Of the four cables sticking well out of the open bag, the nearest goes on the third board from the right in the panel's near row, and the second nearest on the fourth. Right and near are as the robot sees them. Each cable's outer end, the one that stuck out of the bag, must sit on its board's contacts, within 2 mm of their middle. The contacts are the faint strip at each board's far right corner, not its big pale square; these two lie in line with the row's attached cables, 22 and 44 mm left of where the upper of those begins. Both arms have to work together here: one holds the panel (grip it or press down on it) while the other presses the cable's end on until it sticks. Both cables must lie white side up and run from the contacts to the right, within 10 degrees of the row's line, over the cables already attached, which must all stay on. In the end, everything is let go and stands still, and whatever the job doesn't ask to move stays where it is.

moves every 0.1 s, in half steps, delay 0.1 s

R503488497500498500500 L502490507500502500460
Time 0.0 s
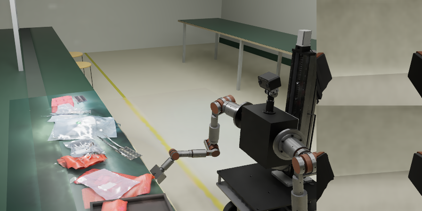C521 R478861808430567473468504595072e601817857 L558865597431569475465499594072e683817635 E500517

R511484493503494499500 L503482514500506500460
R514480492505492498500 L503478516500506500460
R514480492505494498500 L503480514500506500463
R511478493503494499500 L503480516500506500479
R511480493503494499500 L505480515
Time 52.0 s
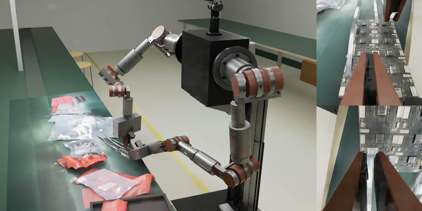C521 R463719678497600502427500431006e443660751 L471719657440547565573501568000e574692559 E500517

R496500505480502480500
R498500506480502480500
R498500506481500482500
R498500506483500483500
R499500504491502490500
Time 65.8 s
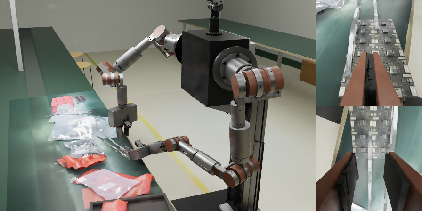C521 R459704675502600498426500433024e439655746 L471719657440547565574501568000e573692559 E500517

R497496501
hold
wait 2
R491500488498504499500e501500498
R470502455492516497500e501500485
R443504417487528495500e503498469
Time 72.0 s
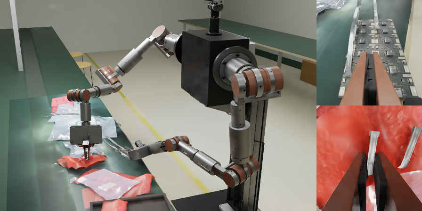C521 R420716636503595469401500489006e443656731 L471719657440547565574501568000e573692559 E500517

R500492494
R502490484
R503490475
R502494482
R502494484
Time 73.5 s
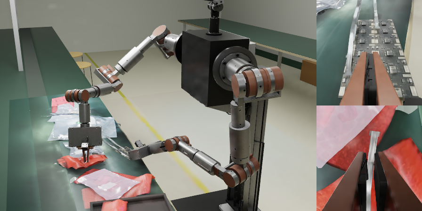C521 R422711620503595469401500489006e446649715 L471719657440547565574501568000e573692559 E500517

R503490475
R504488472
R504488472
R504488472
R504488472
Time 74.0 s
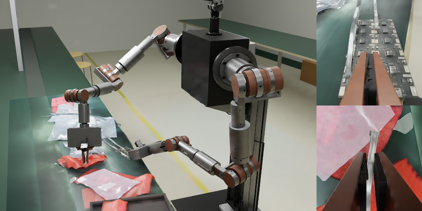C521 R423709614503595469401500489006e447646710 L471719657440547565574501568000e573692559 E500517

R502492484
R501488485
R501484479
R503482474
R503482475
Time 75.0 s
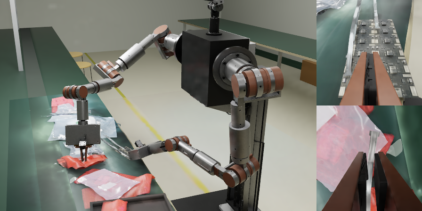C521 R423702606503595469401500489006e448639701 L471719657440547565574501568000e573692559 E500517

R499472508504500499500
R496472511
R496472511504500501500
R497484508
R498494499
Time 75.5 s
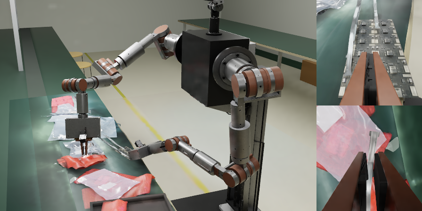C521 R424695608503596472401500489006e447636701 L471719657440547565574501568000e573692559 E500517

hold
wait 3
R504500506502498501500e499502504
R513506522507492505500e495510513
R527514542512484509500e493520525
R544526567517478512500e490528539
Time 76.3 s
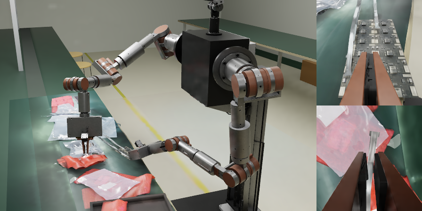C521 R426695611502597475401498484006e446637703 L471719657440547565574501568000e573692559 E500517

R559536590522472515500e487534548
R571544609527468514500e489536553
R580548625529464515500e489536558
R585548640531462514500e491534560
R582544647532464512500e491530559
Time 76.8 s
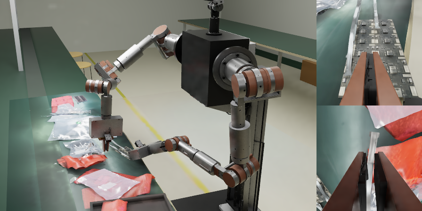C521 R444705639493600498411492455006e443646716 L471719657440547565574501568000e573692559 E500517

R576536641528466510500e493526555
R563526625525470507500e495520547
R546518600519478505500e497514537
R527510559510486502500e498508523
R509504522504494499500e498504510
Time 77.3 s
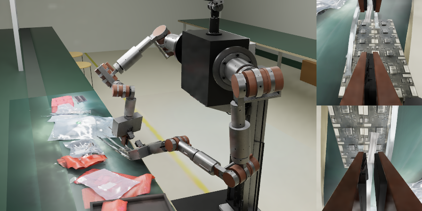C521 R461713670483597517426499432006e442652727 L471719657440547565574501568000e573692559 E500517

R501500504
hold
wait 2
R501506498500500500490
R501512496
R501512496
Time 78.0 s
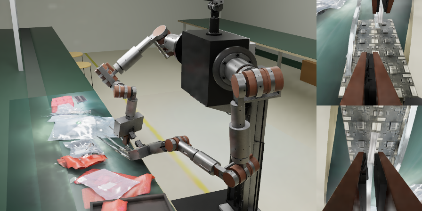C521 R461714672483597518427500432006e442652729 L471719657440547565574501568000e573692559 E500517

R501510496
R501510496
R501508498
R502506501
R500506500
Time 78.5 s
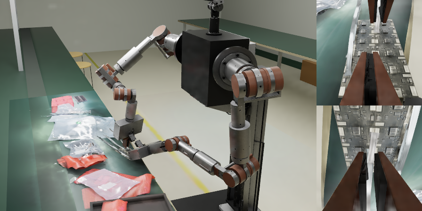C521 R461717671483597518427500432006e443653728 L471719657440547565574501568000e573692559 E500517

R500508500
R500506500
R500504500
R500504500
R500504500
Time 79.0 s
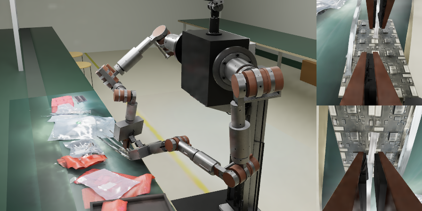C521 R461718671484597518427500432006e443654729 L471719657440547565574501568000e573692559 E500517

R500504500
R500504500
R500504500
R500504500
R500504500
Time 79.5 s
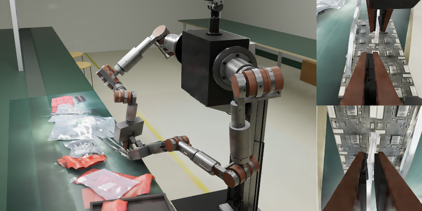C521 R462720671484597518427500431006e443654729 L471719657440547565574501568000e573692559 E500517

R500502500
R500504500
R501504503
R499504502
R500504500
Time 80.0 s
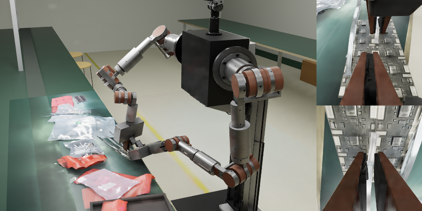C521 R462720671483597518427500431006e444655729 L471719657440547565574501568000e573692559 E500517

hold
hold
hold
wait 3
R500498500500500500523
R500498500500500500523
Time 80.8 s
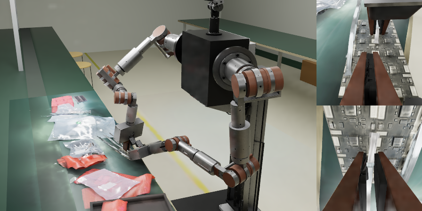C521 R461721671483597518427500431012e444655729 L471719657440547565574501568000e573692559 E500517

R500496500500500500510
R500494500
R500492500
R500490500
R500484500 L500494500
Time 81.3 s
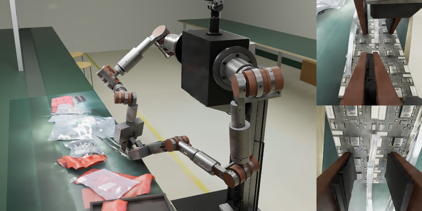C521 R462720671483597518427500431028e443655729 L471719657440547565574501568000e573692558 E500517

R500480500 L500488500
R499476497493502495500 L501480498
R499472497487504489500 L501474498
R497476501488504491500 L501478498
R497478503488502491500 L503478497
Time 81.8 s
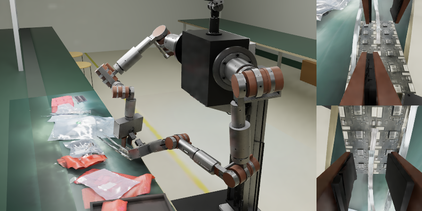C521 R462715671488598513426500432028e441653732 L471717655440548564573501568000e574693558 E500517

R497474501488500487500 L507476494e511500504
R495472502486500486500 L507474492e515500505
R495478502488502491500 L507480494
R496480505490502492500 L507480494
R499478502489500490500 L510478489
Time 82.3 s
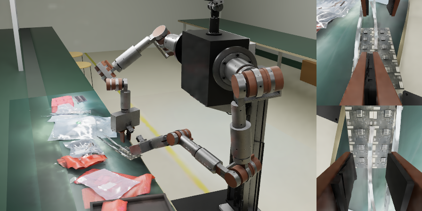C521 R461709671498600502426500433028e438652741 L473711654440548564573501568000e575693558 E500517

R497476503487500489500 L511476487
R497476503487500489500 L511476487
R497486503494500493500 L507484494
R497496501 L503494499e509500510
Le509500510
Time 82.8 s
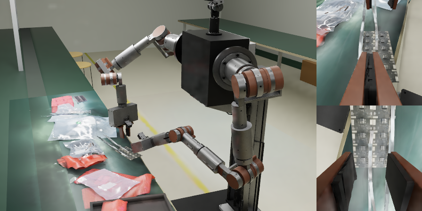C521 R461704672506600493426500433028e436651749 L475707651440548564573501568000e577693556 E500517

hold
hold
hold
hold
hold
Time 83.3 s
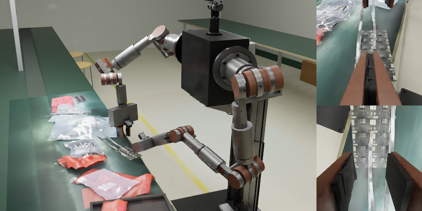C521 R461704672506600493426500433028e436651749 L476707651440548564573501568000e578693557 E500517

hold
hold
hold
hold
hold
